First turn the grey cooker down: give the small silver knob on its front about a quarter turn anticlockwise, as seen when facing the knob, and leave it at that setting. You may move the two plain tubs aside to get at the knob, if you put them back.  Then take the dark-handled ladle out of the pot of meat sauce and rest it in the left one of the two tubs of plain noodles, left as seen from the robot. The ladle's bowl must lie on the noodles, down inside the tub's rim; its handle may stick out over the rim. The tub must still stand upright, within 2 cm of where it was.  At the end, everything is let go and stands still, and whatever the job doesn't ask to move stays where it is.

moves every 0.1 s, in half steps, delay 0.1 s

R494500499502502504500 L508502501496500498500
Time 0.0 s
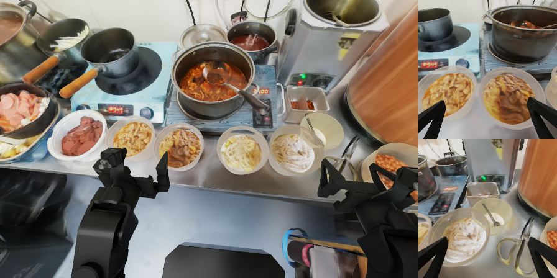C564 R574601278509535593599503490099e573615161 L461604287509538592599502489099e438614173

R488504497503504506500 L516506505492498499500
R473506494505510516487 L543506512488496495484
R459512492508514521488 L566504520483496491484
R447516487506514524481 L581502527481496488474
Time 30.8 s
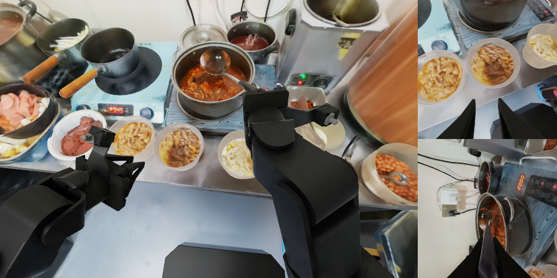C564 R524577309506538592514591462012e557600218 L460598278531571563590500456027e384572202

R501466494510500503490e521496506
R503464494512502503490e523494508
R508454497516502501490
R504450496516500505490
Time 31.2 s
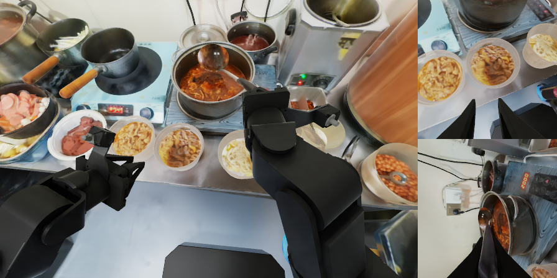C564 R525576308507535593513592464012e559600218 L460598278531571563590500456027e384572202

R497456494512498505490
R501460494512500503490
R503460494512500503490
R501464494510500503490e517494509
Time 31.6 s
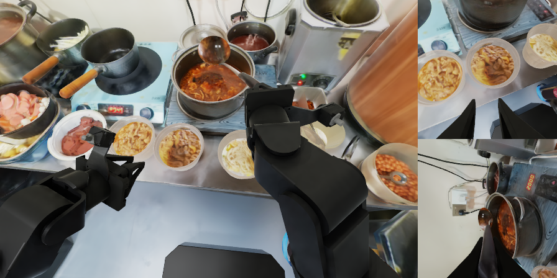C564 R524573308506532595512594467012e560600218 L460598278531571563590500456027e384572202

R502468496508502503490e515494509
R504470498510500501490
R504472498508500503490
R504476496506500501490
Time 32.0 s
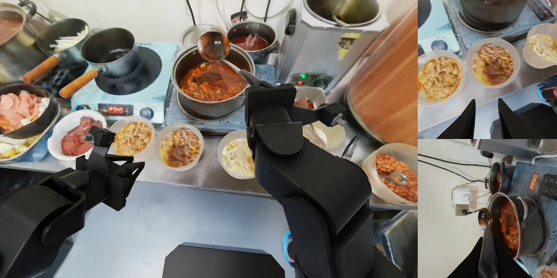C564 R524572308506531595512594469012e562599219 L460598278531571563590500456027e384572202

R500476496506500501490
R500478498506500501490
R500484498
R500492498
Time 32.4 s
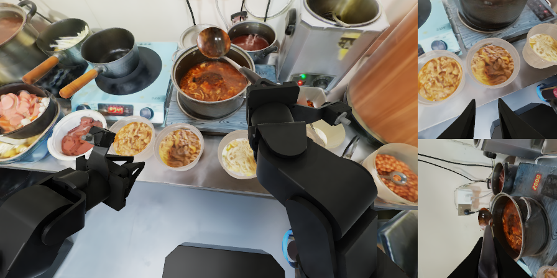C564 R524570307505529596511595471012e562599219 L460598278531571563590500456027e384572202

hold
hold
hold
R501502490
R502504478
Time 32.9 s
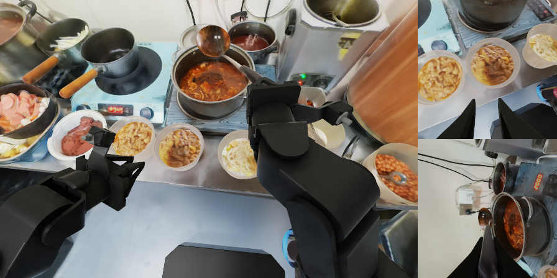C564 R524569307505528596511595472012e562600218 L460598278531571563590500456027e384572202

R504512451502500502490
R504522431504502504490
R503528446
R503520446
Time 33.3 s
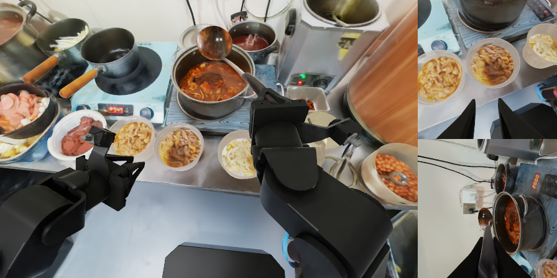C564 R524571297505526596509596474012e563603212 L460598278531571563590500456027e384572202

R509510439504502500490
R507510425506502503490
R505530419502500502490
R507524421502502502490e522526432
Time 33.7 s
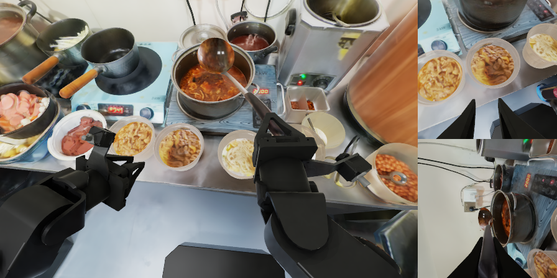C564 R526572285505522597508597478012e565608202 L460598278531571563590500456027e384572202

R509516423504502502490
R503516425
R503520421502500502490
R505520423504502502490
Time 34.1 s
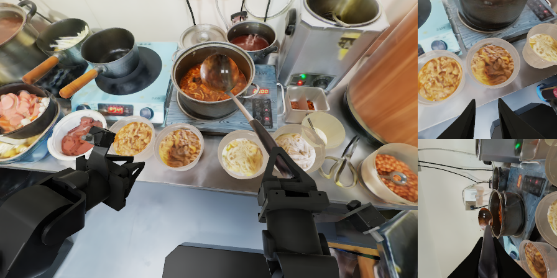C564 R527574271506518598506598481012e569612190 L460598278531571563590500456027e384572202

R509524423
R507526423500500502490
R508522427502502502490
R514534431
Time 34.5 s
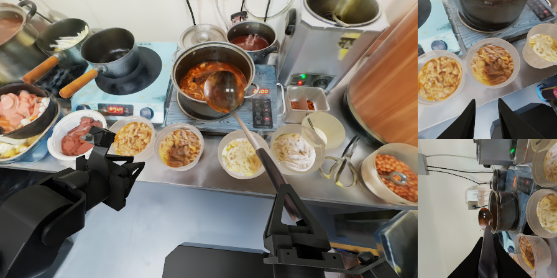C564 R529577257508515599505599485012e575614175 L460598278531571563590500456027e384572202

R518544434496502498490e532496405
R521546444492504497490e527494413
R520556452488504499490
R523552462490502497490
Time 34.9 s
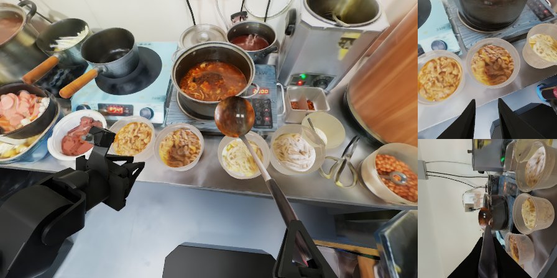C564 R533583246510516598504599483012e581613160 L460598278531571563590500456027e384572202

R525558468487502493490
R518550476490504495490
R513546485490504495490
R513546489490504495490
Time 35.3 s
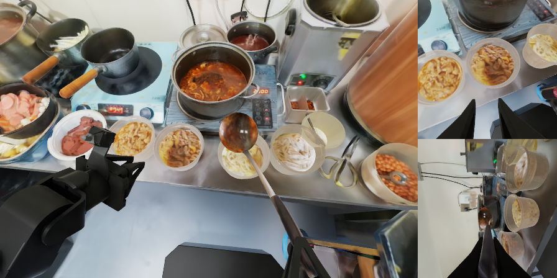C564 R535589242510519598505598480012e586610153 L460598278531571563590500456027e384572202

R517546488488504495490
R515544489487504493490
R511538491492502495490
R511536491492502495490
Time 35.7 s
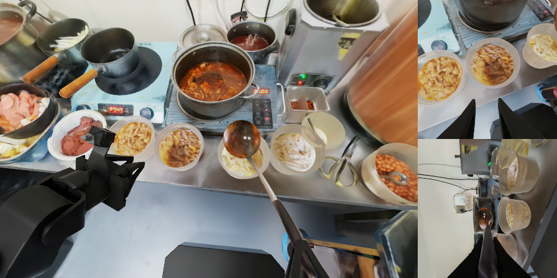C564 R537592241511522597505597477012e588609150 L460598278531571563590500456027e384572202

R511534491492504495490
R508532495492504495490
R506534495490502495490
R506534495490502495490
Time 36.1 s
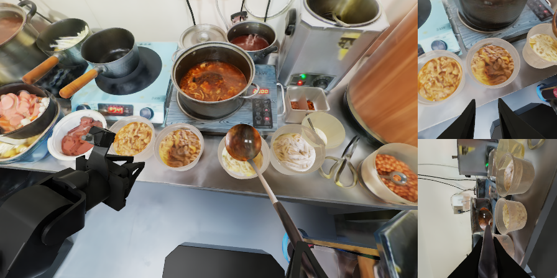C564 R538595240512524596507597475012e589609149 L460598278531571563590500456027e384572202

R506528495492502497490
R506526495494502497490
R506524495494502497490
R506524495494502497490
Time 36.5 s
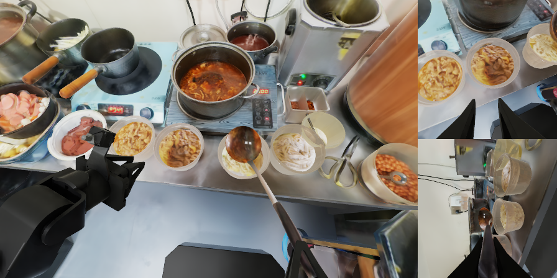C564 R538596240512525596507596474012e589609149 L460598278531571563590500456027e384572202

R506522495494502497490
R506522495494502497490
R502516496
R502508498
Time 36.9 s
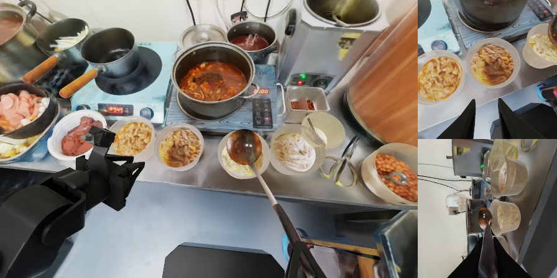C564 R539598240513527595508596472012e589609148 L460598278531571563590500456027e384572202

R502504500
hold
hold
hold
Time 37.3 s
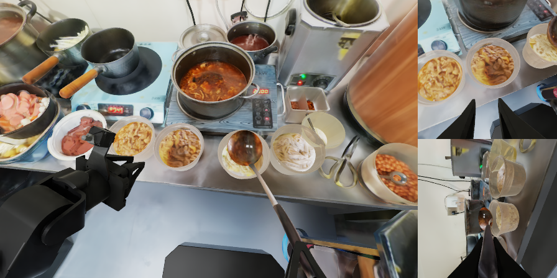C564 R539599240514527595508596472012e589608147 L460598278531571563590500456027e384572202

hold
R500508498
R500514498
R500528496498502500490
R499538494
R497542494
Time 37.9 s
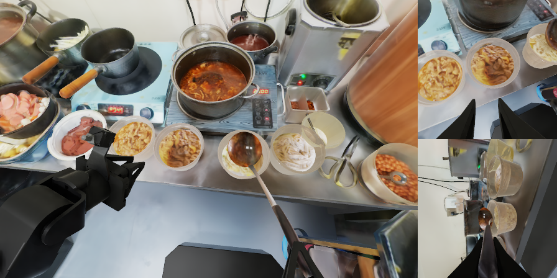C564 R539603239515527595506596472012e589608146 L460598278531571563590500456027e384572202

R500540496498500496490
R498528498
R498516498
R498510498500500498539
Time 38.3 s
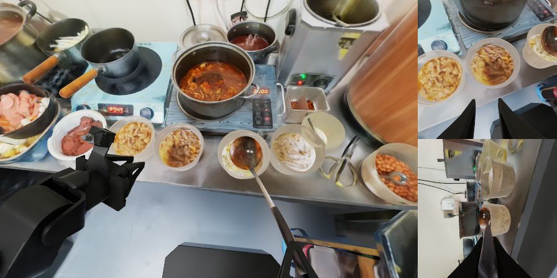C564 R539608239516527595506596471012e590607144 L460598278531571563590500456027e384572202

R498508498500500498539
R496508496498498498531
R496508496498498498511
R498506498
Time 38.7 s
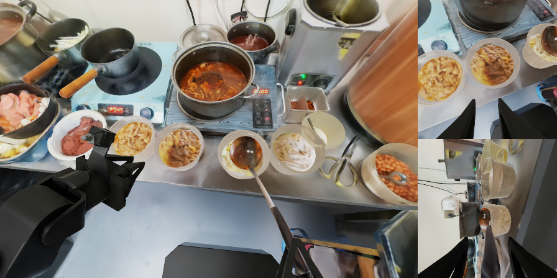C564 R540608239516527595507596472049e590607144 L460598278531571563590500456027e384572202

R498506498
R498504498
R498502498
R503500494
R511498489
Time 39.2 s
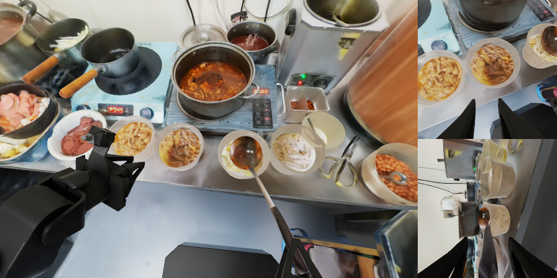C564 R540608239516527595507596471049e591606143 L460598278531571563590500456027e384572202

R526492478
R536482471
R543468466e534468455
R542462472e530468457
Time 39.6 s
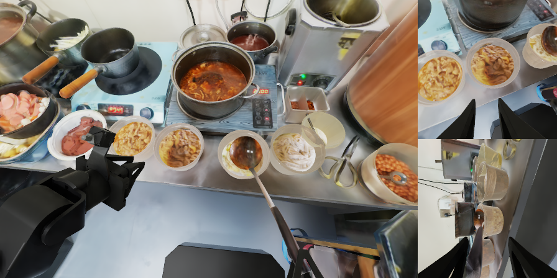C564 R545609233515529594510595469049e596602138 L460598278531571563590500456027e384572202

R530464481504504504500
R527456486
R531444483504502504500
R529442485504500504500
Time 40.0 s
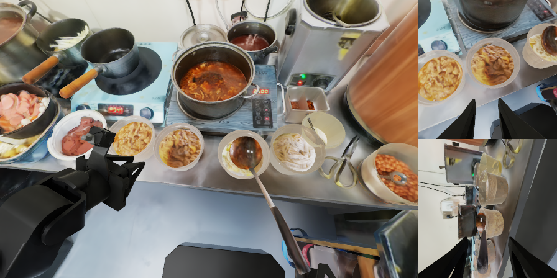C564 R550604228516529595509595470049e601598133 L460598278531571563590500456027e384572202

R519450490504500504500
R508464499506502503500
R504478500504502504500
R502486502
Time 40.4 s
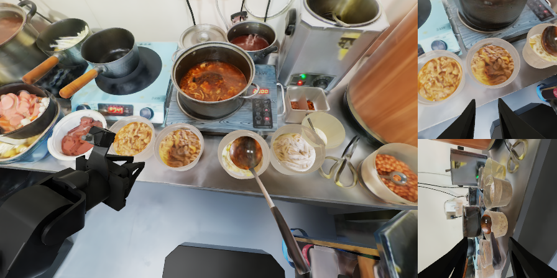C564 R552600227515528595509595470049e604595131 L460598278531571563590500456027e384572202

R502486502
R502484502
R502484502
R502488502
R502494502
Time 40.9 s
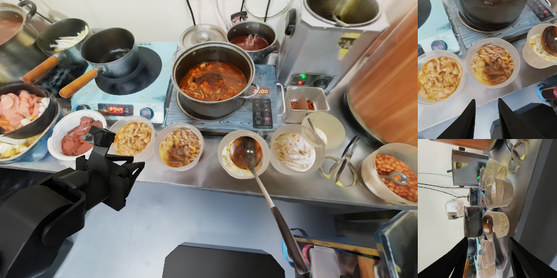C564 R553598227515527595508595471049e604595131 L460598278531571563590500456027e384572202

hold
hold
hold
hold
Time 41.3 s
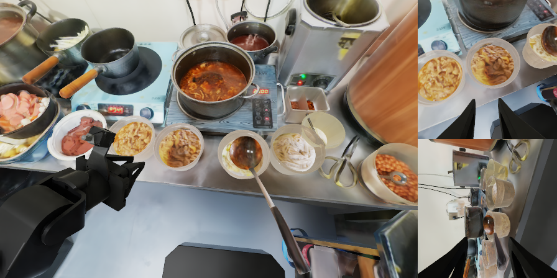C564 R553598227515527595508596471049e604595131 L460598278531571563590500456027e384572202

hold
hold
hold
hold
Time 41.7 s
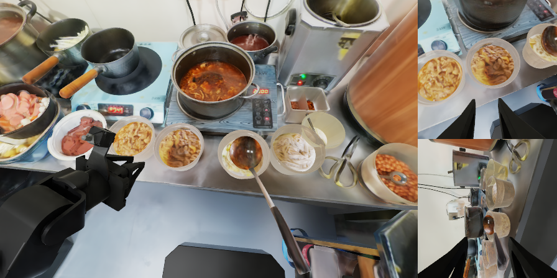C564 R553598227515527595508596471049e604595131 L460598278531571563590500456027e384572202

hold
hold
hold
hold
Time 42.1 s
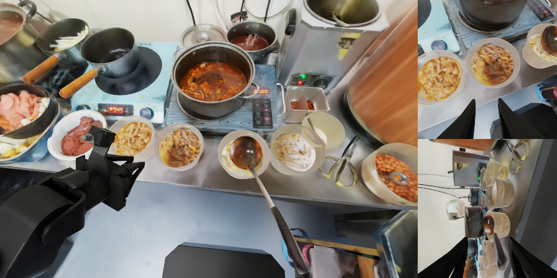C564 R553598227515527595508596471049e604595131 L460598278531571563590500456027e384572202

hold
hold
hold
hold
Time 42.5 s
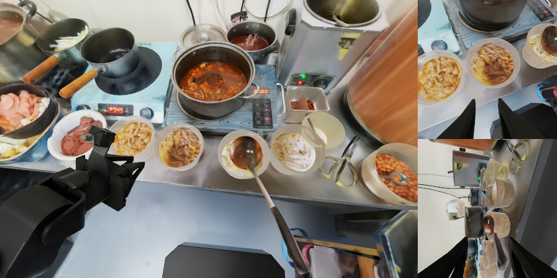C564 R553598227515527595508596471049e604595131 L460598278531571563590500456027e384572202

done
